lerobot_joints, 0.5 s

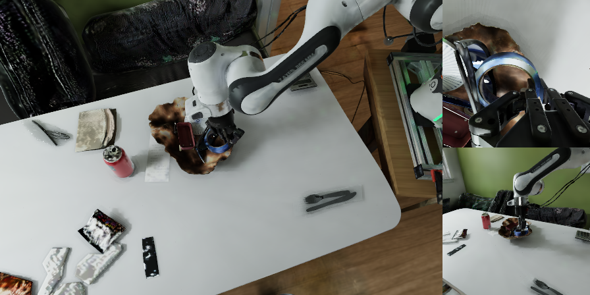R joints 4 55 12 -71 2 117 -49, 681 189 72, -20 13 -97, -83 50 24, 13. Camera 674 623 881, 3 -46 -89, -100 -7 0
{"j1.pos": 4.2, "j2.pos": 54.8, "j3.pos": 11.9, "j4.pos": -71.2, "j5.pos": 1.6, "j6.pos": 116.8, "j7.pos": -49.2, "grip.pos": 14}

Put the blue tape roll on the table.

{"j1.pos": 4.0, "j2.pos": 54.4, "j3.pos": 11.9, "j4.pos": -71.7, "j5.pos": 1.7, "j6.pos": 116.8, "j7.pos": -49.4, "grip.pos": 0}
